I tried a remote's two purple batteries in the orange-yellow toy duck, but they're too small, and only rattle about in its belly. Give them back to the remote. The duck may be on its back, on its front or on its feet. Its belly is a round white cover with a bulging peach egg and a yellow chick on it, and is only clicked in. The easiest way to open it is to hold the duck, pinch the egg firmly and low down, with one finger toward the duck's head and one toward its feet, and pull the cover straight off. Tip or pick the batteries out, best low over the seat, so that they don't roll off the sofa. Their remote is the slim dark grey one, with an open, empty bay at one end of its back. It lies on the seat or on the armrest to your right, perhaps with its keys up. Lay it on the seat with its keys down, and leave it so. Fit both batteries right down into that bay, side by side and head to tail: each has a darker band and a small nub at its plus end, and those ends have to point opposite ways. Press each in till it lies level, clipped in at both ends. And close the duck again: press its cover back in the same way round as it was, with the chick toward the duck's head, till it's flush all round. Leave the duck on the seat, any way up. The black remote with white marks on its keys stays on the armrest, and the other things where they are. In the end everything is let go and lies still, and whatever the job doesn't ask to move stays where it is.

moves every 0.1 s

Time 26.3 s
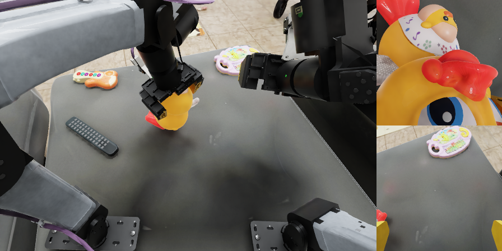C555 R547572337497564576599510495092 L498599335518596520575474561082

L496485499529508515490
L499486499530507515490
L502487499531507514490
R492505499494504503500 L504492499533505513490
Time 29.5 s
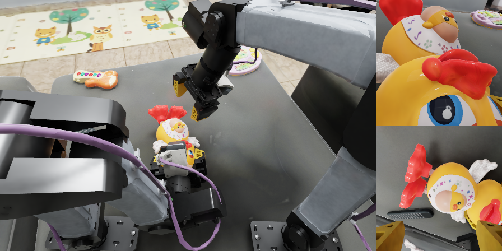C555 R504602336463593501552521417063 L499627319500526596599484505082

R496522479490499499500 L498506500502499504490
R498519480490498499500 L498505500501499504490
R499516480490498498500 L498505500501500504490
R499514480490498498500 L498505500501500504490
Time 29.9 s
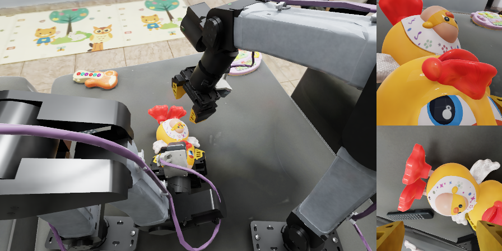C555 R503603336463593501552521417063 L499627319500526597599484505082

R499514480490498498500 L498505500501500504490
R500514480490498498500 L498505500500500504490
R501513482491498498500 L498504500499500504490
R502509486493499498500 L498504500499500503490
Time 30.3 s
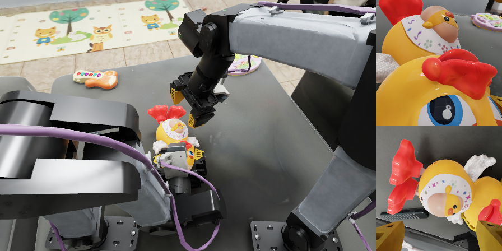C555 R502606333463593496553518417063 L499627319499524597599484505082

R502504491495500499500 L499504500499500503490
R503501493497500499500 L499503500499501503490
R504501495 L500503500
R503501497 L500503499
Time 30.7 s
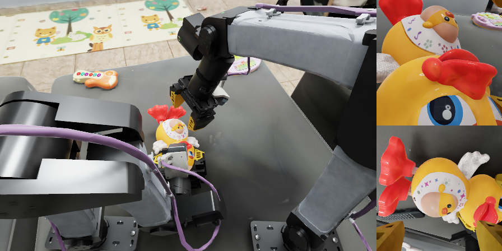C555 R503607331463593492553514417062 L499627319499523597599486505082

R502500499 L500502499
L500502499
L500502500
L500502500
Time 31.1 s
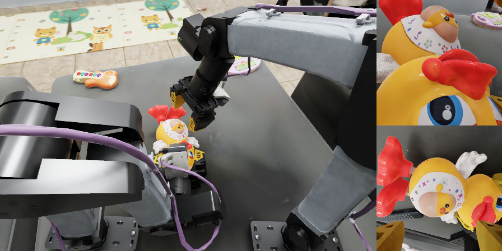C555 R503607331464593492553514416062 L499627319499524597599487504082

L500502500
L499502499
hold
hold
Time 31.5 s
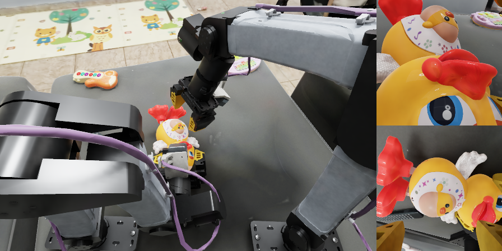C555 R503607331464593492553514416062 L499627319499524597599487504082

hold
R496504501501502501500
R492508501501503501500
R489510501502504502500
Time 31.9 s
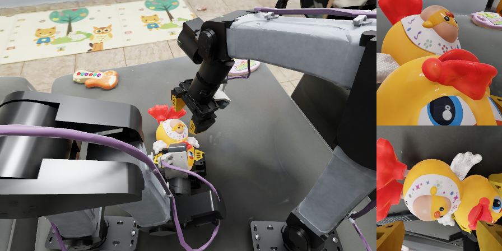C555 R503609329465593490552511415062 L499627319499524597599487504082

R487509504504503503500
R487508507505503503500
R489506510505502503500
R489505510505502503500
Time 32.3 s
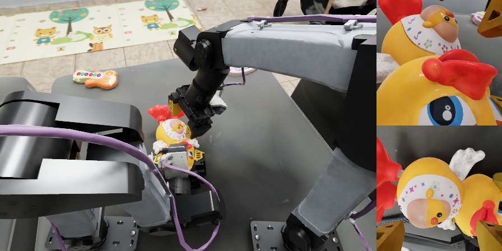C555 R501612328464593491551511415062 L498627319499524597599487504082

R490507509504501502500
R491509508504501502500
R492508508503501501500
R493507508503501501500
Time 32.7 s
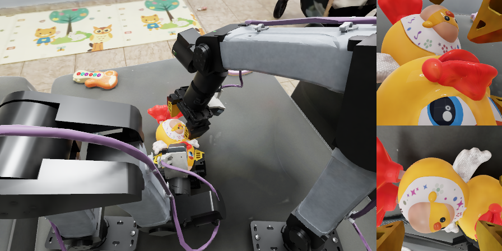C555 R500613329463593492550512414062 L498627319499524597599486504082

R494504508503500501500
R494503507503500501500
R495503507503500501500
R495503507503500501500
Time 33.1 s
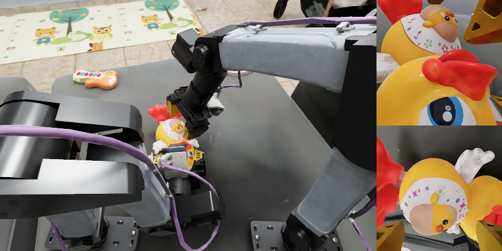C555 R500614329463592492550513414062 L498627319499524597599486504082

R496502506
R497501504
R498500502
hold
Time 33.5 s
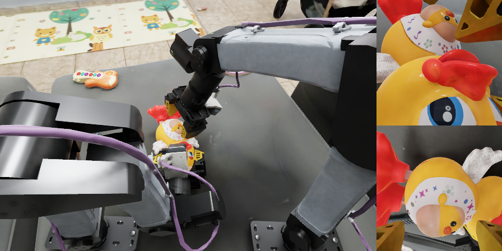C555 R498614330461592494550515415062 L498627319499524597599486504082

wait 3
R499502500
R498504500
R497506500
R496507500
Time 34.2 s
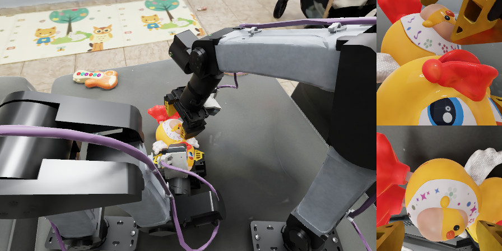C555 R498615330462592494550515415062 L498628319499524597599487504082

R496508500
R496509500
R498506500
R499504500
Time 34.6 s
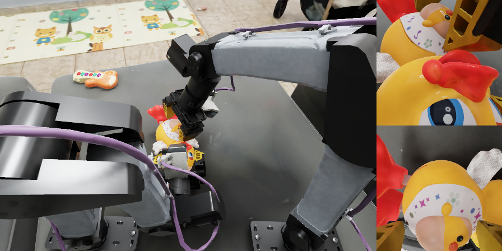C555 R497617330462592494550515415062 L498628319499524597599487504082

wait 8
L501498501
L501498501
hold
R499500501501500500489
R499499501501500500488
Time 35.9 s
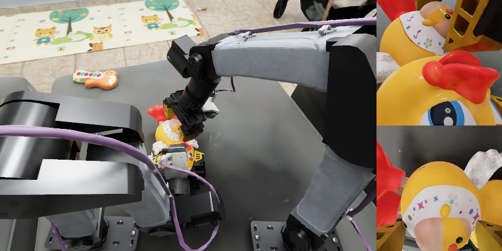C555 R497617330462592494550514414058 L498628319499525597599488504082

R499499502501500500481 L502499500
R499501501500500500485 L502498500
R499502501500500500480 L502498500
R499502501500500500481 L503498500
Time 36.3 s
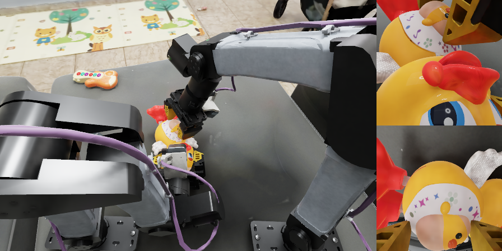C555 R497617330462592494550515414050 L498628319499525597599488504082

R499502501500500500481 L503498500
R499502501500500500481 L503498500
R499502501 L502498500
R499502501 L502498500
R499502501 L502498501
R500502501 L502498501
R499502501 L502498501
R499502501 L502499500
R499502501 L502499500
R500502501 L502499500
R499502501 L502499501
R499502501 L502499501
R499502501 L502499500
R501499501499501500490 L502499500
R502495501499502500490
R503492501499503500490
R504489501498504500490
R506482502500500500490
R508476503502495500490
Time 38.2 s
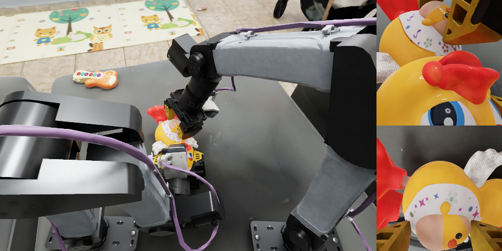C555 R497617330462592494550515414050 L498628319499525597599488504082

R510468505501497500490
R511462505500500501490
R508464504 L496500500
R504467504501501503490 L493502500500499503490
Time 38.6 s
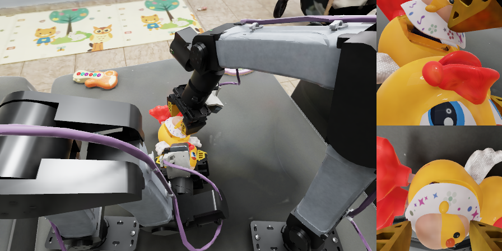C555 R499613332464593494550514415049 L500628319500526597599484504082

R502473501501500503490 L492501500501499503490
R503476498 L493500500501499503490
R503477497 L493500500
R503477497 L493500500
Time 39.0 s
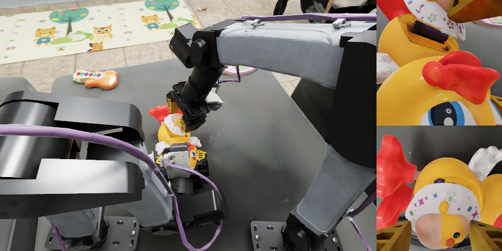C555 R499612332464593495550515415049 L500628319500526597599485504082

R503480497 L493500500
R504485496 L495500500
R503491496 L497500500
R501496497
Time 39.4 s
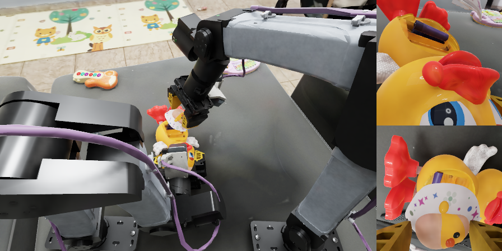C555 R500607332462593495550515415049 L499628319499525597599486504082

hold
hold
hold
hold
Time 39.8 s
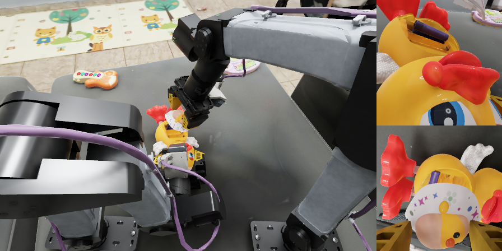C555 R500607331462592494550515415049 L499628319499525597599487504082

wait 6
R501486503
R503471504
R505468503
R507468500 L502495502499500501490
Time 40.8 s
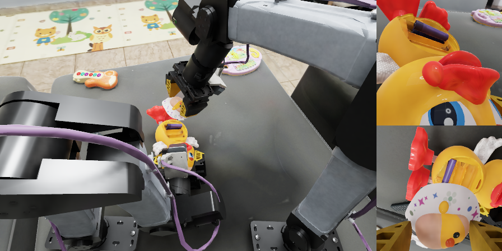C555 R499599334460591498549520415049 L498628319499525597599487504081

R509469495496500497490 L503490503499500502490
R508472494495500497490 L504488504
R507488494494500496490 L513488514496500508490
R508506492493500495490 L522489524493499514490
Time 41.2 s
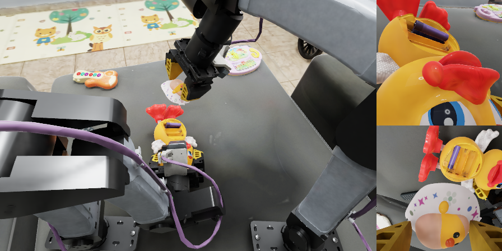C555 R499585335458591500549523416049 L498628321497530595600493506081

R507515493492500495490 L529488531491500519490
R505516495493500495490 L533487531489502522490
R504515497494500496490 L529490528488504526490
R503515498495500496490 L525493526487504529490
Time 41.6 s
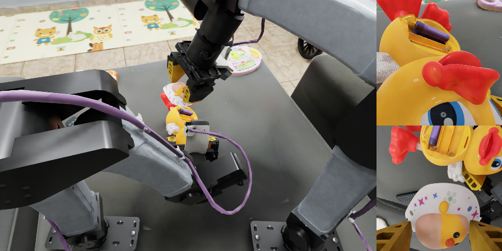C555 R500586334459591498550520416049 L505625329490538592599507508081

R502513499496500497490 L520495523487504530490
R501510499497500498490 L518494522487505530490
R501507499 L515492520487505530490
R501505499 L513491519488505530490
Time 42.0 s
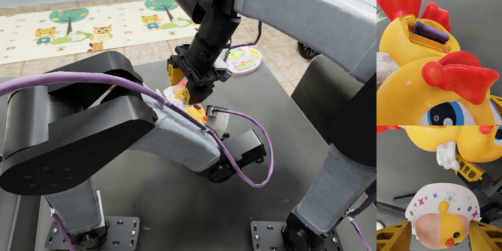C555 R501588334461592496550517415049 L511623336480548586593537501081

R501504498 L511491516488505530490
R501503499 L509491514489505530490
L506492512489505530490
L504491511489505529490
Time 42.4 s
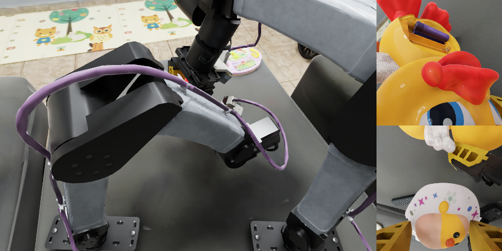C555 R501589334462592495550516415049 L514622340471551581581559492081

L502491509489506529490
L501491507490506529490
L499491506490507530490
L498491505490507530490
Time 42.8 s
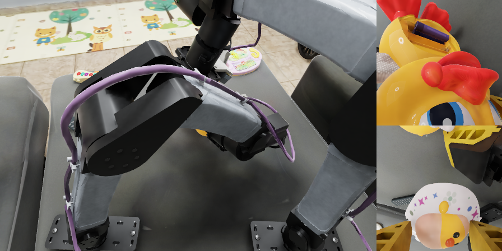C555 R501589334462592495550516415049 L514621341462552576563575480081

L497489505491507531490
L497488505492508531490
L496487505493508531490
L496486505493509532490
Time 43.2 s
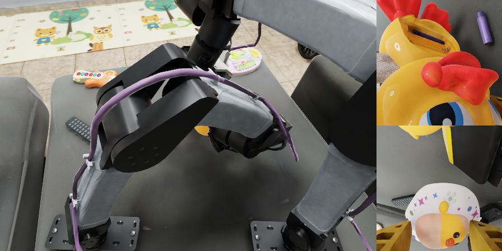C555 R501589334462592495550516415049 L513620340455551573544584469081

L496486505494510532490
L497487505494511532490
L497490505494512532490
L499493505494512532490
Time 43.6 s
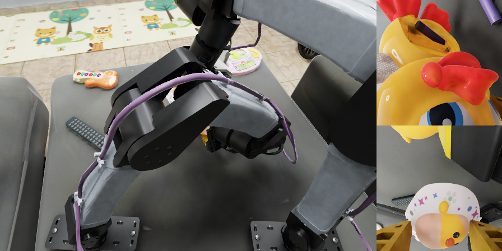C555 R501589334462592495550516415049 L510619340447544573516589458081

L500495505494513532490
L501496505494513532490
L502494505496510525490
L504493504499508518490
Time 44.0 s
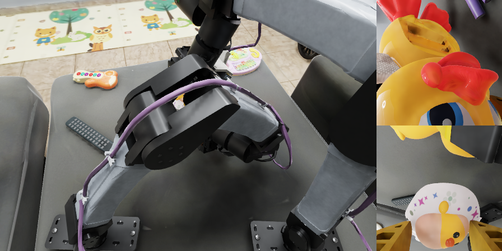C555 R501589334462592495550516415049 L508620341444537574494587451081

L506492504500506511490
L507492504501505508490
L507493503501505507490
L507493503502505507490
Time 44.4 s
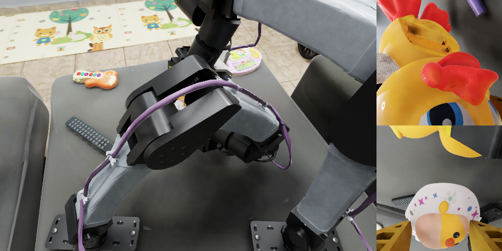C555 R501589334462592495550516415049 L508619341444535575488586451081

L506494503501504506490
L504497501501503504490
hold
hold
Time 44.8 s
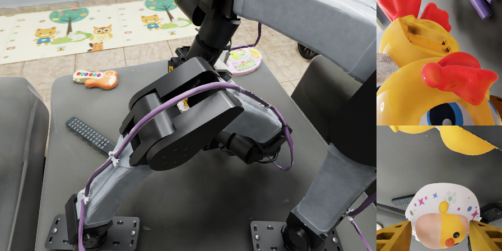C555 R501589334462592495550516415049 L510617342445532577482586452081

hold
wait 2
R495497501 L500499500502497492490
R490493503 L501497500504494485490
R485489505 L502496500506491477490
